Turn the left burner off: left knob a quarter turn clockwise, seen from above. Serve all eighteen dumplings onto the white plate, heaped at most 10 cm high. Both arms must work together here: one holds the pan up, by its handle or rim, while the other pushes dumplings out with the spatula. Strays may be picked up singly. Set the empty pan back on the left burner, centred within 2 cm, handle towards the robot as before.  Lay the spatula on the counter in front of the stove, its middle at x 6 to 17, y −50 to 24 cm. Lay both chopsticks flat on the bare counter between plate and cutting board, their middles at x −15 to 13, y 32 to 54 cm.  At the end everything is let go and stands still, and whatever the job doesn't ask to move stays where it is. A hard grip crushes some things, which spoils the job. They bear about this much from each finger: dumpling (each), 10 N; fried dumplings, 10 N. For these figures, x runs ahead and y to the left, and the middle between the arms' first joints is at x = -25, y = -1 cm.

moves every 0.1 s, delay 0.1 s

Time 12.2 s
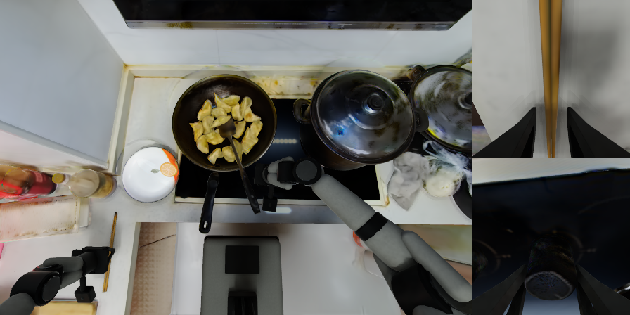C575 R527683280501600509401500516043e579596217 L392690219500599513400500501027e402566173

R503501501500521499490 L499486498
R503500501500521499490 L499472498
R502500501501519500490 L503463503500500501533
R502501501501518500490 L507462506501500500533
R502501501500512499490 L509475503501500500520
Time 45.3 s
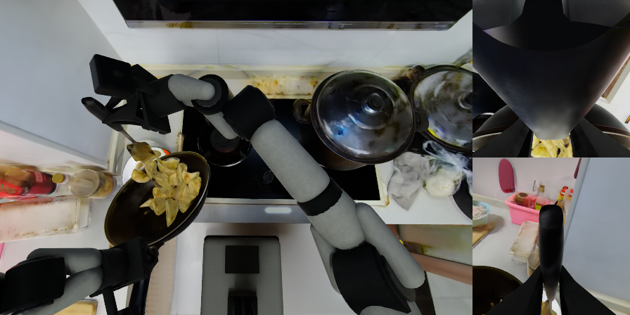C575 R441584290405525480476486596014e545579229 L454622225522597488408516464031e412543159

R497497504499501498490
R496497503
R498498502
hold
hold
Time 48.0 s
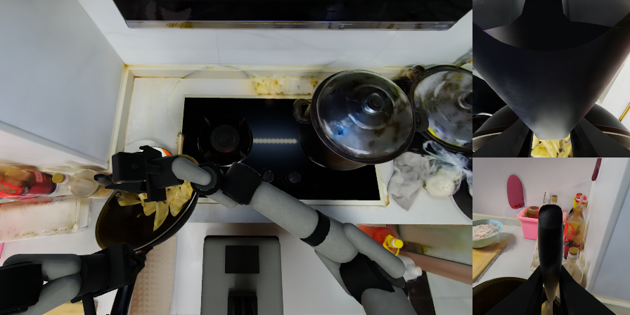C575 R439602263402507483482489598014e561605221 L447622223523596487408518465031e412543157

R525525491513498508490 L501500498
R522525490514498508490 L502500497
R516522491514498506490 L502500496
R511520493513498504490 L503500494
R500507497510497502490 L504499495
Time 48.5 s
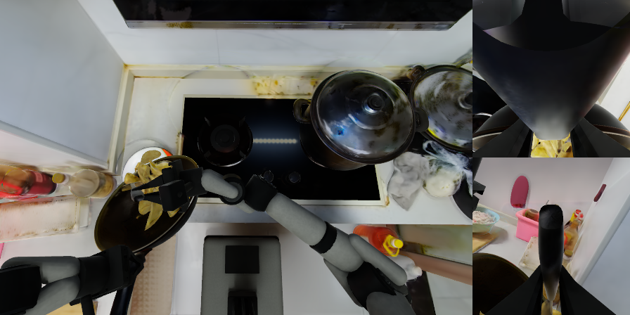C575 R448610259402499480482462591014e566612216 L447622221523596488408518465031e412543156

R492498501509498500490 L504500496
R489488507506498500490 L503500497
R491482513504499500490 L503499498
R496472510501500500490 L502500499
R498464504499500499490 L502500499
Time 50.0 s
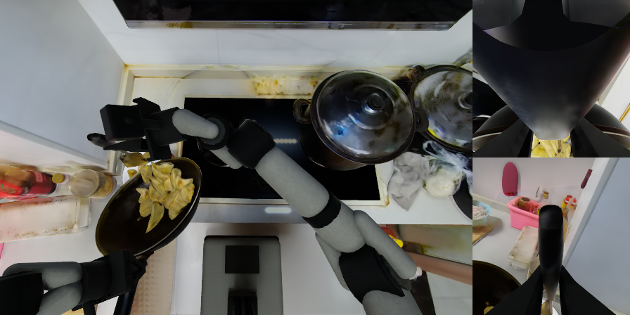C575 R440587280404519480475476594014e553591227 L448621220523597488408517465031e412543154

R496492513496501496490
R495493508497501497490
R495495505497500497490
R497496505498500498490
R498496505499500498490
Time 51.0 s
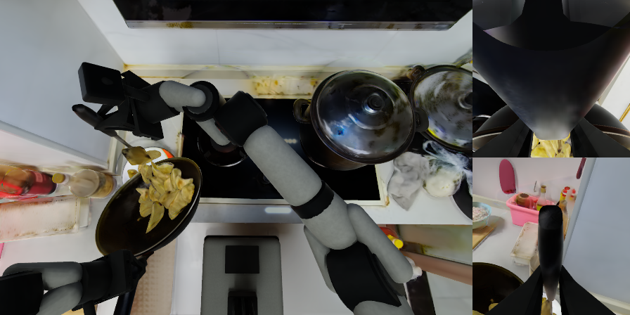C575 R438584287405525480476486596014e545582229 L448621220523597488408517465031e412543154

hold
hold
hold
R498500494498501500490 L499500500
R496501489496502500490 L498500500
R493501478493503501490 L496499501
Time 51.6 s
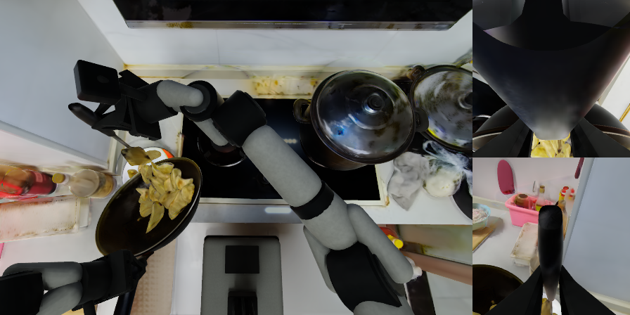C575 R437582285405525481477488597014e546584229 L448621220523597488408517465031e412543154

R494507473490504500490 L495498501
R495510470488505500490 L495498501
R495509471489505500490 L494498501499501500490
R494512472489505500490 L494498501
R494514473489505500490 L494498501
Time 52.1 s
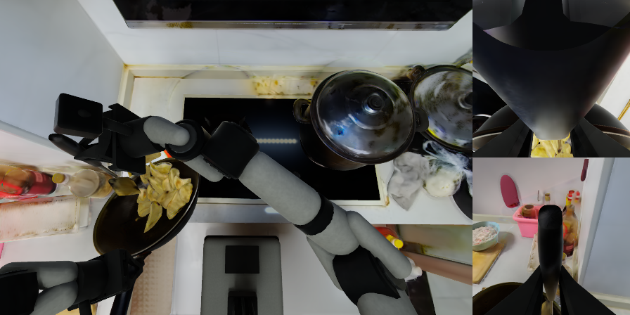C575 R433584271403521485486505599014e550591227 L446621220523596487408517464031e412543154

R496524482489504500490 L496499500
R497532490489504500490
R498533496491504500490
R498528493494502500490
R495516491502499499490
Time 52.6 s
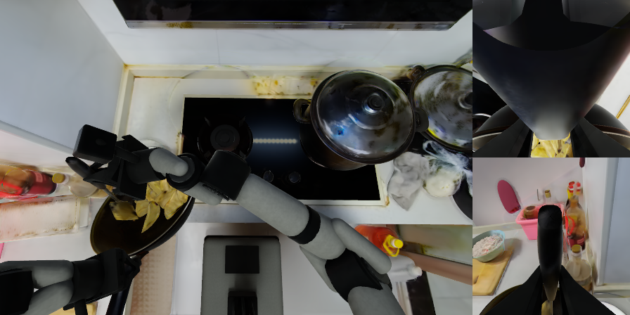C575 R431596265403520488492519598014e551600225 L445620220523596487408517465031e412543155

R493509491508497499490
R496508493511496500490
R500510494511497500490
R509514498511499503490
R516516500511500505490
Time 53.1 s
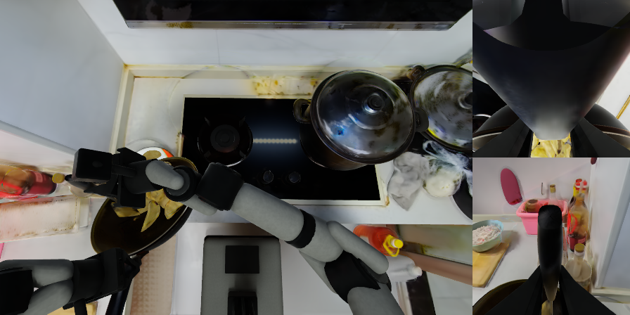C575 R429599261403520486486502599014e554603223 L445620221523596487408517465031e412543155

R523521500511501507490
R526523497512501507490 L500500498
R526523492514500508490 L502500497
R525522489516499507490 L502500495
R520519489516498505490 L502500494
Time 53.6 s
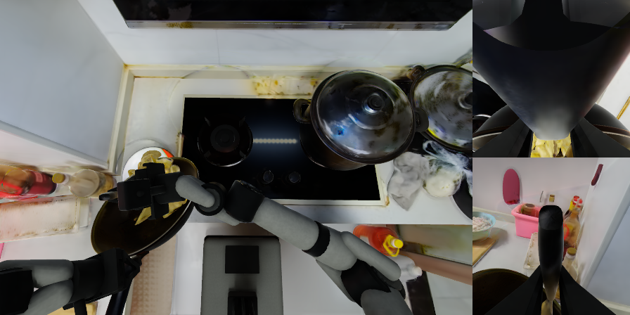C575 R439605256401507488487475596014e564610218 L445620220523596486408518465031e412543154

R516517490515498504490 L502501493
R506510497512499502490 L501500494
R499505503510499499490 L500500495
R494498509507499498490 L499500497
R493492513505499499490 L498500499
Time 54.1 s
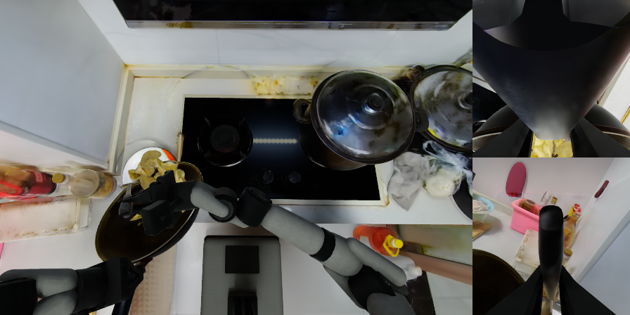C575 R442608255401507486484457589014e567612216 L447620217524596486408518466031e412543152

R496477511 L497500500
R499467506501500499490 L497501500
R500473500 L498501500
R497476508497499497490
R494480519492499493490
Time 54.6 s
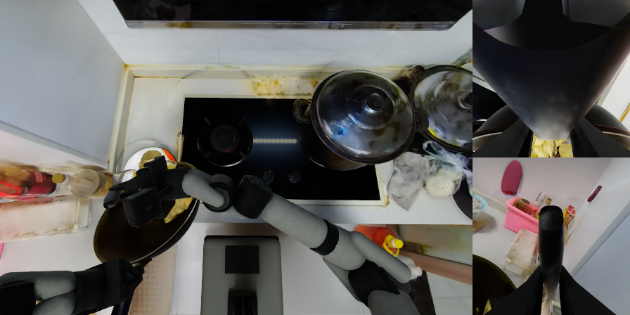C575 R441598259402510486483457589014e564606220 L447620217524596486408518465031e413543151

R493476522493499494490
R490474522493499494490
R488481522491498492490
R490483524492499493490
R493485514495499496490
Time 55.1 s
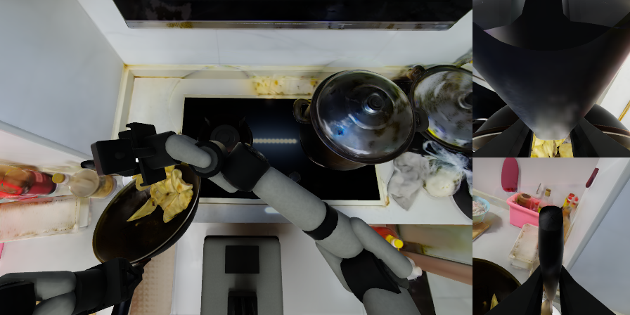C575 R438589274404522484479473594014e556596225 L447620217523596486408517465031e413543151

R493490509495498497490
R493493510495499496490
R494493513495500496490
R494493508496499497490
R495493506497499498490
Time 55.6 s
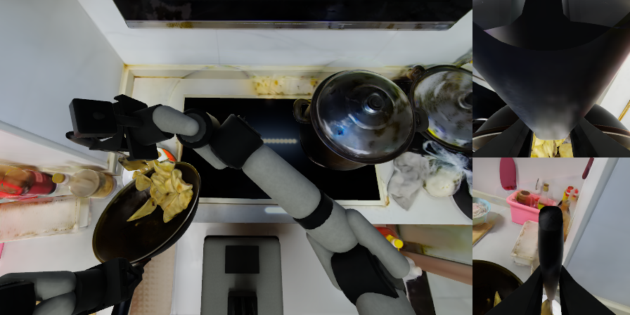C575 R436585280405527482476482595014e549588228 L447620217523596486408517465031e413543151

R496495505
R497496505498499499490
R497498504
R497497503499499498490
R498497503
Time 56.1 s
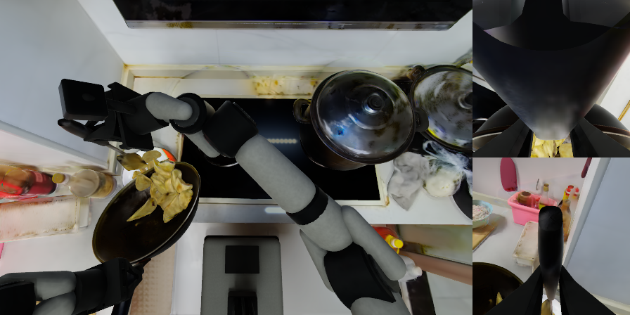C575 R434584282406528480475486596014e544585228 L447620217523596486408517465031e413543151

R498496504499500499490
R498498502
hold
hold
hold
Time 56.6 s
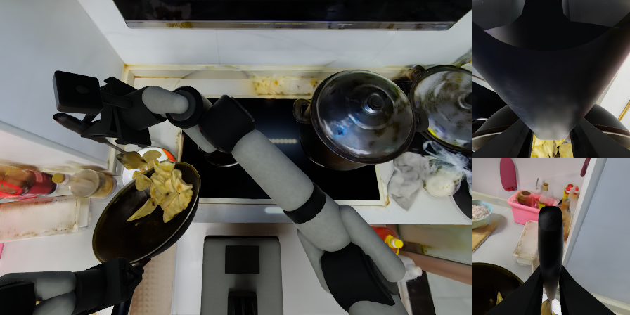C575 R434583283406529480475487596014e543583229 L447620217523596486408517465031e413543151

hold
R499500492498499499490 L500500501
R499500485497498498490 L501499502
R498500472496497498490 L501499504
R497504464495496497490 L502498505500500499490
R499505476496498498490 L504497505
R500507479496499498490 L504497505
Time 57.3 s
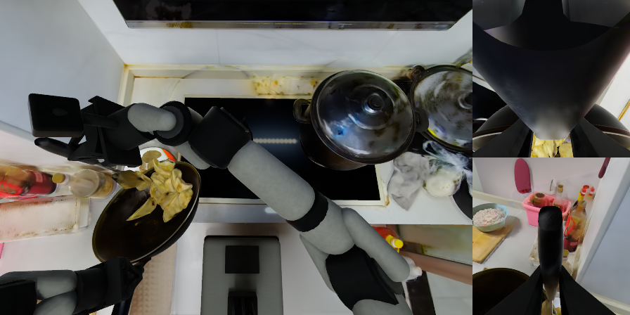C575 R432582270409531472469493595014e546584228 L447620217523596487408517465031e412543152

R500507472495498497490 L503498505499500499490
R499506475496497498490 L502499504
R498511481496498499490 L502499504
R497518481495498498490 L502499504
R498528483494497497490 L502499504
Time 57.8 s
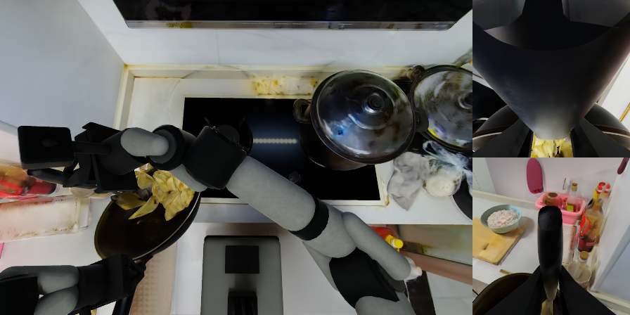C575 R431585260411532467465500594014e548587228 L448620219523596486408517465031e412543153

R498532491495497497490 L501499502
R501527499497499499490 L501499501
R503522501499500501490 L501499501
R504518512499500503490 L502499501
R505520523498501504490
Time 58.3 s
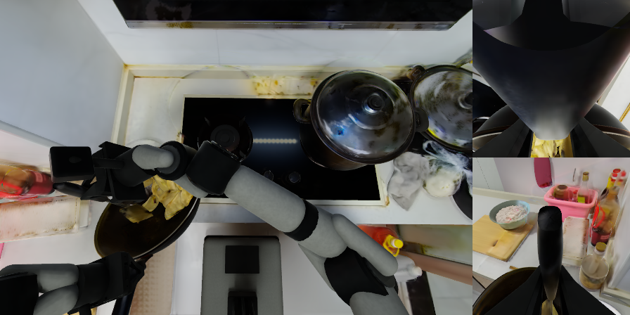C575 R431596258412531463463504593014e548593227 L448619219524596486408517465031e412543154

R506522524499501504490
R505515517502499505490
R508509497509497507490
R513506485513498509490
R523509480514499511490 L501500499
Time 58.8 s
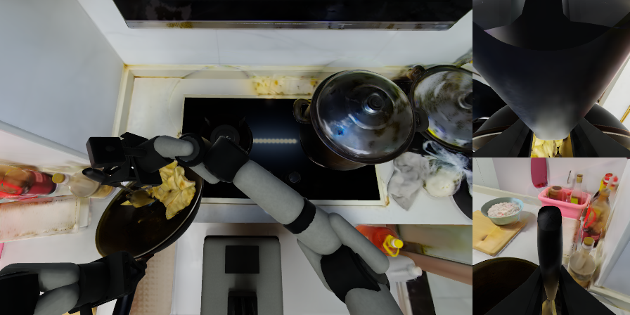C575 R434600262410524464461490592014e551599225 L448619219524596486408518465031e412543154

R530519484513501511490 L501500498
R530520486513501512490 L502500496
R525519483514499511490 L502500495
R516514486512499508490 L503500493
R509509490511499507490 L503500493
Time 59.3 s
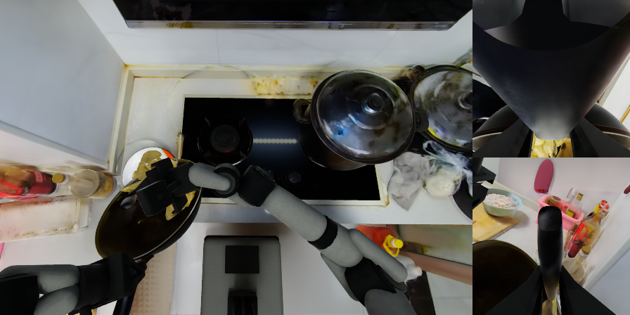C575 R446608255407516468464461585014e564609219 L449619218524596486408518465031e412543153

R500501498510499505490 L503500493
R495497502507499503490 L503500494
R492488506504499501490 L502500496
R493479509 L501500497
R495468511500501500490
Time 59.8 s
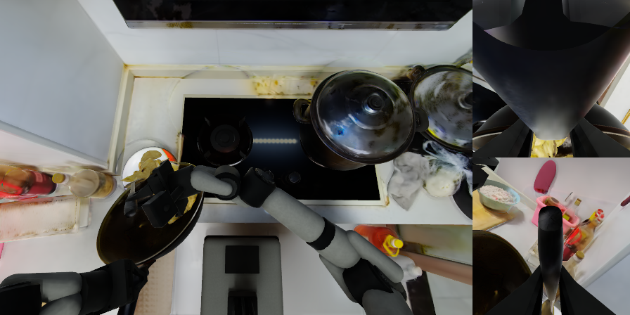C575 R445605256407517468464451579014e564610219 L450619216524596486408518465031e413543151

R497462508497502499490
R498473502
R495478510495502497490
R491482521490505493490
R492481521492505494490
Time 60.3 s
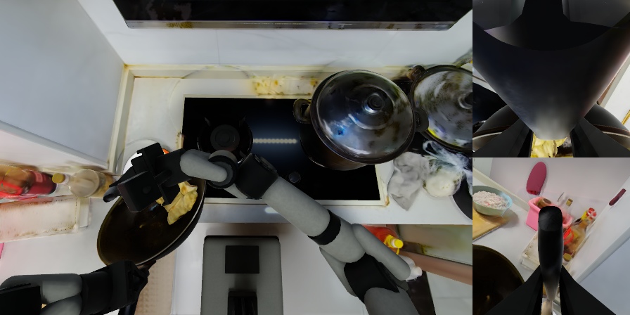C575 R443594264406520473467462586014e560602223 L450619216524596486408518465031e413543151

R492479520492504495490
R491484520490504494490
R492485522491505494490
R494488510496502498490
R495492507496501498490
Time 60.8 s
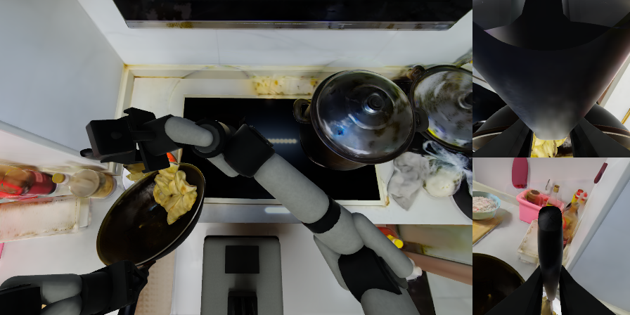C575 R440586274406526478471475592014e554593227 L450619216524596486408518465031e413543150

R496495510495501498490
R497494513495502498490
R496493508497501498490
R496494505497501498490
R498494505
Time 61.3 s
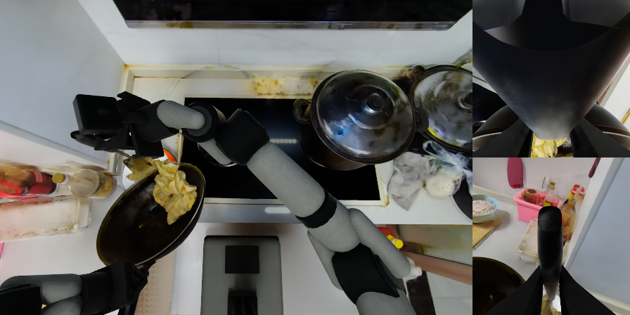C575 R439585279407529478473483595014e549589228 L450619216524596486408517465031e413543150

R498496504498501499490
R499498504
R498497504498501499490
R498497504
R499497503498500499490
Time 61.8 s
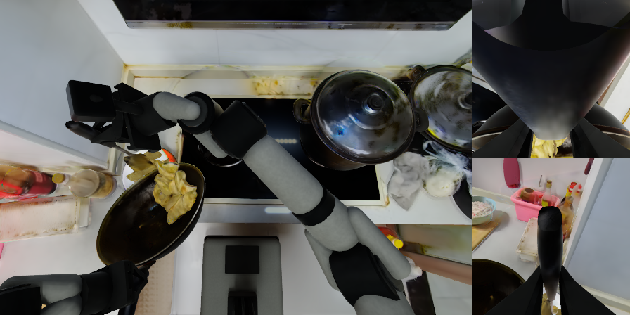C575 R438584281407530479474486596014e547586228 L450619216524596486408518465031e413543150

R499498501
hold
hold
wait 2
R502498496498500500490 L498499500499499501490
R503496492497499499490 L497499499498499502490
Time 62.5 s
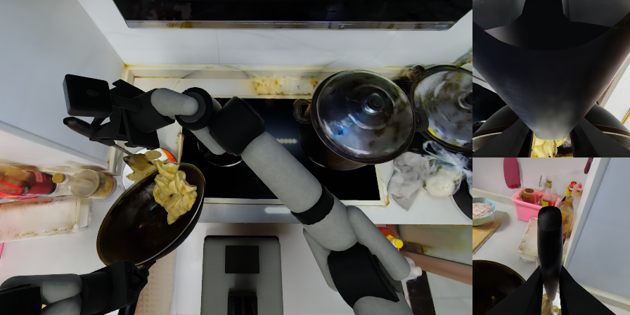C575 R438584282407530479474489596014e547585229 L450619216524596486408518464031e413543150

R505493486495498498490 L493498498497500505490
R508494484493498496490 L491497498496500507490
R509494482492497495490 L491496499496500508490
R508495482492497495490 L491496499496500508490
R507496481492497495490 L491497499496500508490
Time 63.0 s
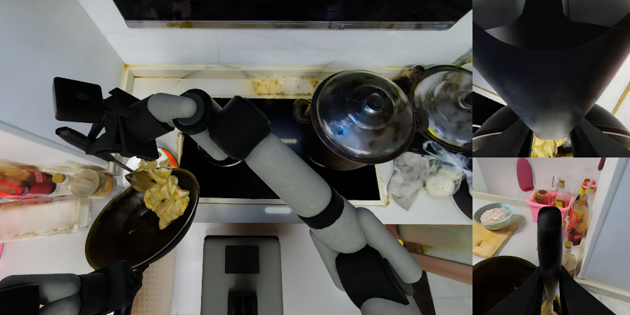C575 R440580273410533471470502595014e549584229 L447618214515597480407506463031e413543151

R507496481492497496490 L491498499496500508490
R507501483492497496490 L492498499496501507490
R506505485492498495490 L493498499496501507490
R504519492491498495490 L495499500498501505490
R501530497491497495490 L495500501499501503490
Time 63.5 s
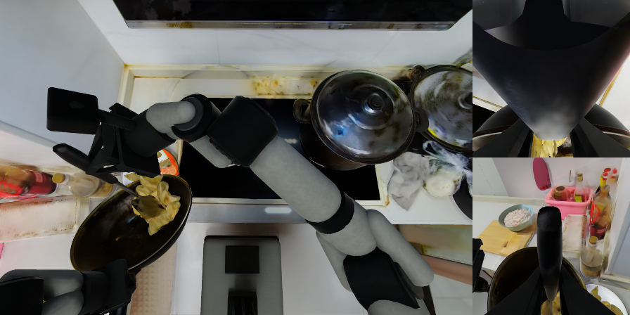C575 R442580266414534462466517593014e550583229 L445617213506596474407496462031e413542152

R500532497493497496490 L496500501
R499526494497498497490 L496500500
R491517492503495498490 L496500500
R483514492508493497490 L496500500
R482514493509494498490 L497500500
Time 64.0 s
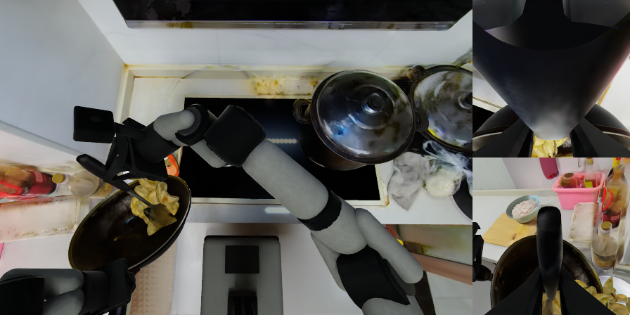C575 R440592265419539457462521590014e548584228 L444617214506596474407495462031e413542152

R485513493509496499490 L498500500
R486515491511497499490
R484517487514497497490
R482518480517497497490
R482516475518497497490
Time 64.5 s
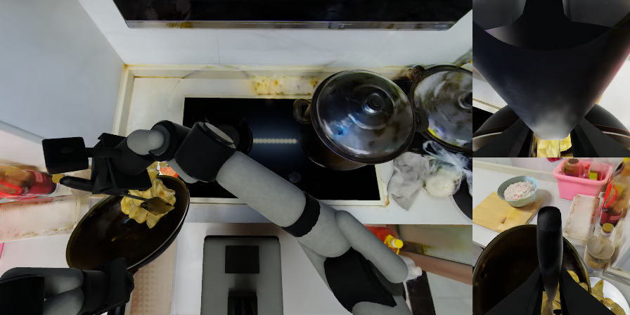C575 R432598258423549460456504590014e545584228 L444617213505596474407494463031e413542152

R493514484515499501490 L502499498
R504512495512501505490 L503499496
R517510502510497509490 L503500494
R525508503509493511490 L505501491
R522506503508494508490 L505501490
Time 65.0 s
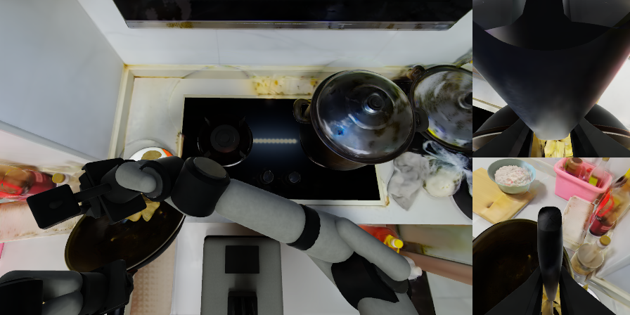C575 R433599252420549465450479584014e550588227 L444617212504597475407494463031e413542151

R515503504507496506490 L505501491
R506499508507499505490 L503501493
R502495511506500504490 L502501493
R502483511503501502490 L501503494
R501472509 L500503496
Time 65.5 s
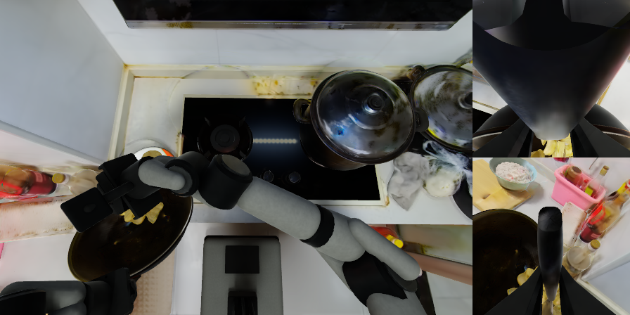C575 R437598255418546467449468580014e555590227 L446617210505597475407495464031e413542149

R498469516497504502490 L499502497
R494471521492506504490 L499502498
R496487515493505502490 L499502498
R498494518493506502490 L499502498
R496493522491507503490 L499502498
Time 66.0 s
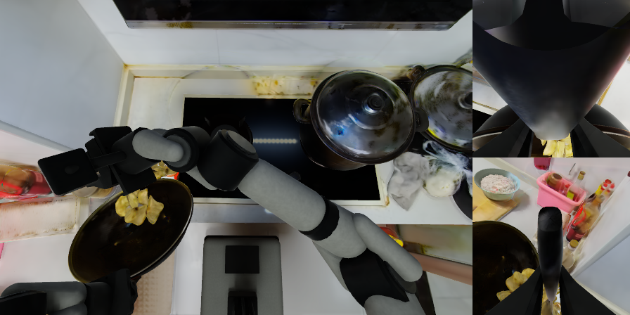C575 R436587264414542470457473586014e551587228 L446617210505597475407495463031e413542149

R496491526491508504490 L499502498
R497496515494505502490
R497497511495503502490
R498496512495504503490
R499497513495504503490
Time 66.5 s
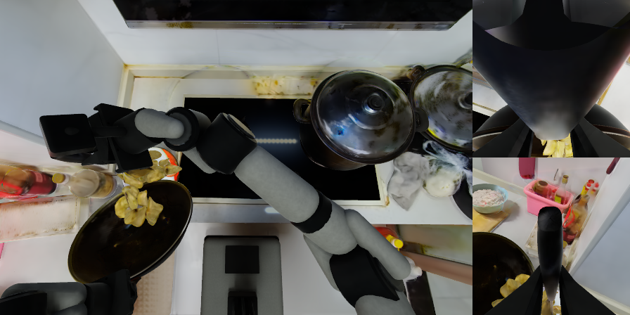C575 R435584273410535475466481592014e547587228 L446617209505596474407495463031e413542148

R499499511495504502490
R499499509496503502490
R499498507497502502490
R499499506497502501490
R499499505497502501490
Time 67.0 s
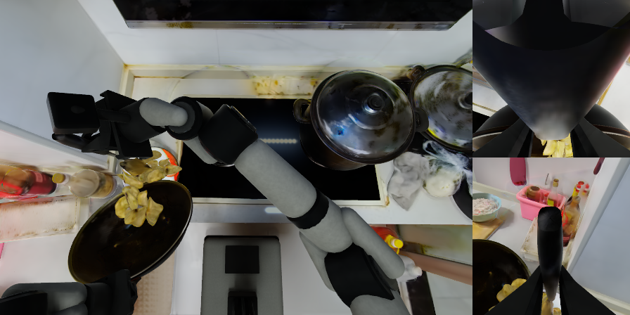C575 R435584277408532477471485594014e545587228 L446617209505596474407495463031e413542148

R499499505498502501490
R499498506498502502490
R499499505498502501490
R499499502
hold
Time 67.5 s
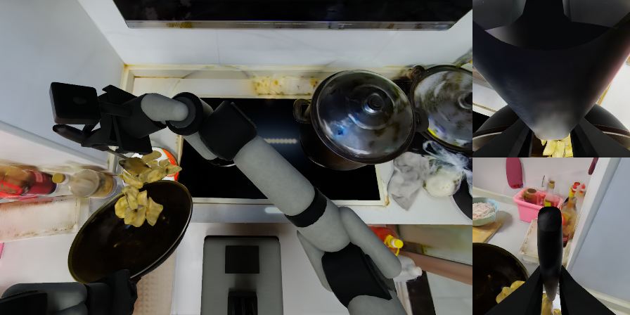C575 R435583279408531478473487595014e544587228 L446617209505596474407495463031e413542148

hold
hold
R500501495499500500490 L502499501501500499490
R500501489498498499490 L503498502501500497490
R500502479497496498490 L504498503502500494490
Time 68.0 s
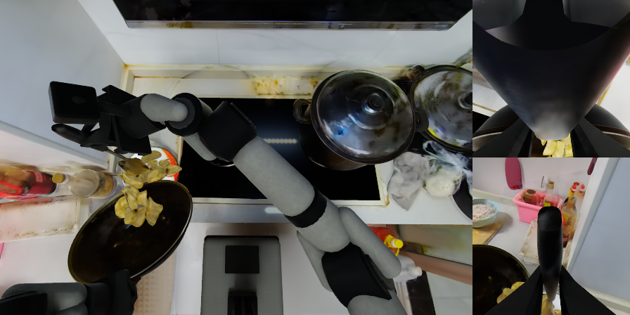C575 R434582278407530477473488595014e545587228 L446617209505597474407495463031e413543148

R501507475495496496490 L506497505503500491490
R501507471495495496490 L507497505504500490490
R501507472495495496490 L506497505504500491490
R501508472495496496490 L506497505504500491490
R501509472495496495490 L507498505503500491490
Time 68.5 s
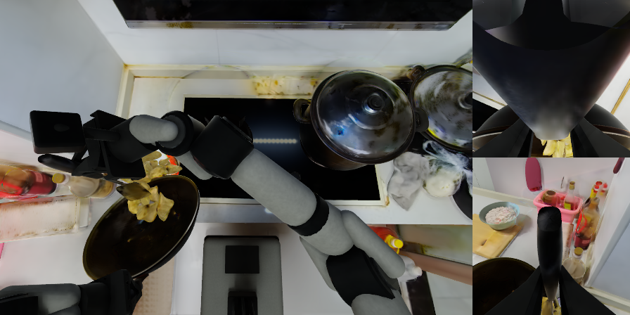C575 R434583264412533467464498593014e547588228 L449617211518596479408509462031e413543148

R500515477495496496490 L507498505503501492490
R499521482495495496490 L506498504503501493490
R499530488494496496490 L505497502502501495490
R499533492495496496490 L504497501501500497490
R502529498497498498490 L503497501
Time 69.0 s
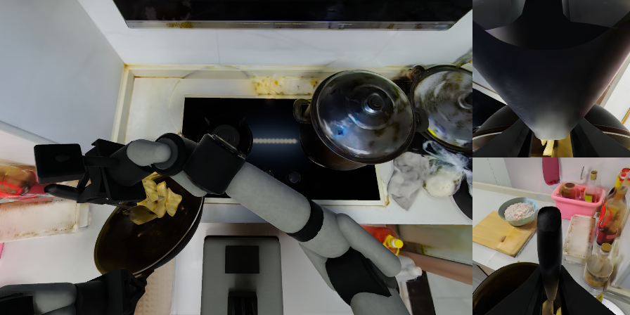C575 R433593256416535459459509591014e548591227 L450617212525595482409517463031e413543148

R503520499501499501490 L503497501
R507516508502500505490 L503497501
R510519517501501506490 L503497501
R513520515502501506490 L503498501
R514517509506500506490 L502498501
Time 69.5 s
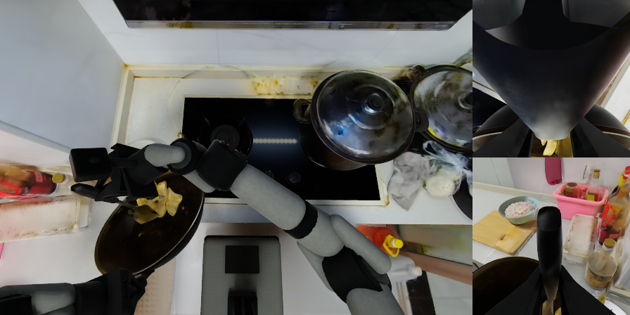C575 R435601259414529458458504590014e551598225 L450617212526595482409518462031e413543147

R513511491513499505490 L501498500
R512509475517499504490
R515510469518499506490 L502501497
R520511473518499509490 L502501496
R522515482516500509490 L502501494
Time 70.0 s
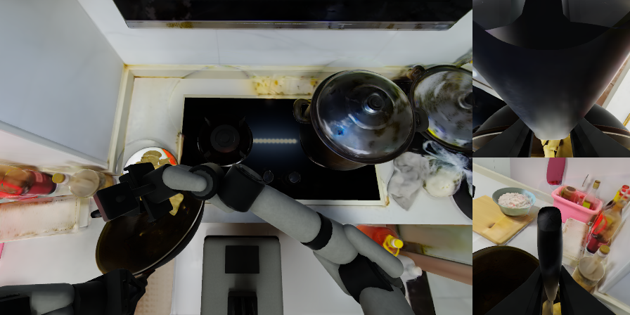C575 R442602249411528464456474586014e561605221 L451616212527595483409519462031e413543147

R519515485514500508490 L504501493
R509509493511500506490 L503501493
R501503499509500504490 L502502493
R494496507507500502490 L500502495
R492491510505500501490 L500502496
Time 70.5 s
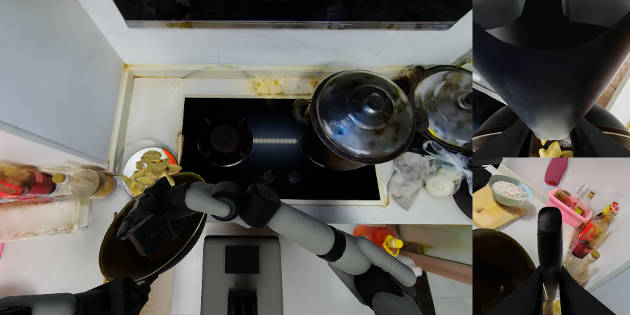C575 R445605246409526468460455580014e568609217 L453616209528594483409520463031e414543144

R494478508502500500490 L499502498
R499466507 L499502498
R500472502 L498503499
R498478509496501499490 L498502499
R496483522491504496490 L498502499
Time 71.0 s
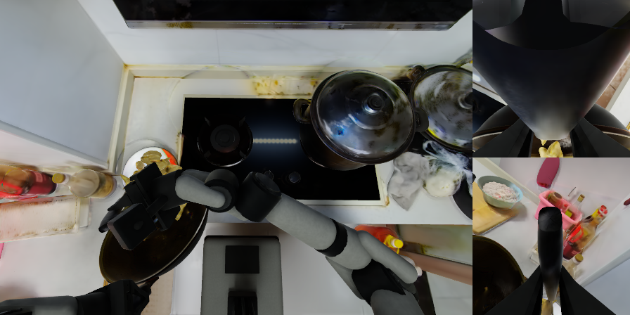C575 R444594250408526469461456581014e564604221 L453616208528595483409520463031e414543144

R496482529491506496490e488481511 L498502499
R496482527492505496490 L498502499
R495484528491504496490 L498501500
R496485531491505496490 L499501500
R497491518494503498490
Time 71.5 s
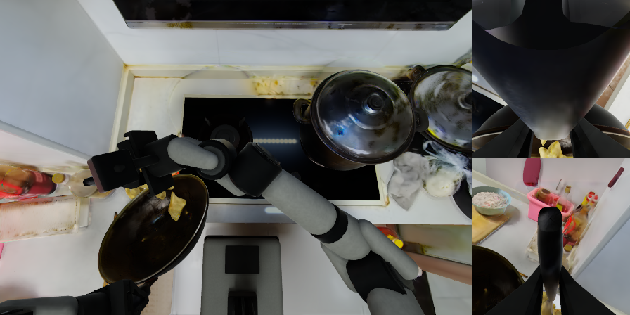C575 R443588268407528476468474591014e558597225 L453616208527595483409519463031e414543144

R497493512496501498490
R498494513495501498490
R499493516496503498490
R498494511496502499490
R498495507497501499490
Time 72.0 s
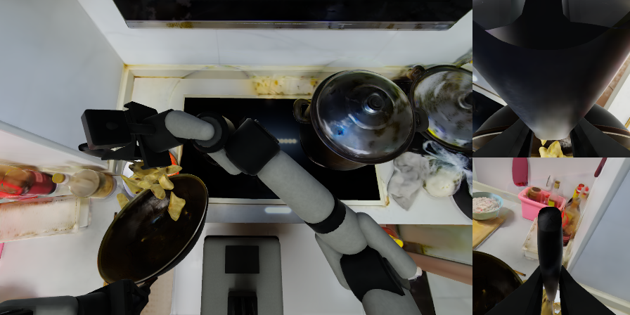C575 R442585275407529478472482594014e554592227 L453616208527595483409519463031e414543144

R499496507498500499490
R500496506498500499490
R499497505
R499497503499500499490
R499497504499501499490
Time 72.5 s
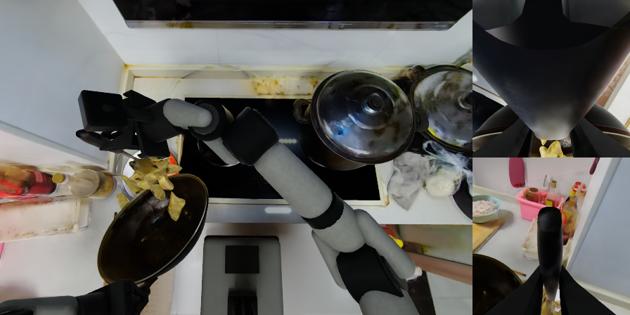C575 R442584278407530478473486595014e551590228 L453616208526595483409518463031e414543144

R500497504499501499490
R500498503
hold
hold
hold
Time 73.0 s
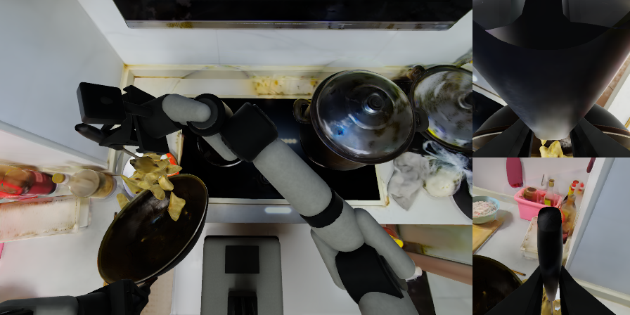C575 R442584280407530479474487596014e551589228 L453616208526595483409518463031e414543144

hold
hold
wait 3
R504499497497498500490 L502498501499500501490
R507498493495497499490 L503497502498500503490
R513499488492495497490 L505495504496501506490
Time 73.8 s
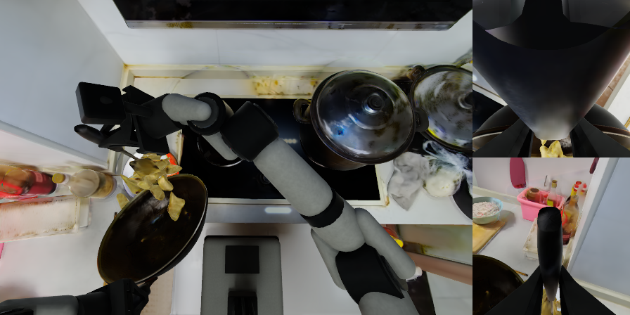C575 R442583278408530475471490595014e551588228 L453616209525595481409516461031e414543145

R518500484490494496490 L507493506496502507490
R520500484490493497490 L508493506495502507490
R519501483490493497490 L508494505495501508490
R516507484489493496490 L507496505495501507490
R514510485489493496490 L505496504496501507490
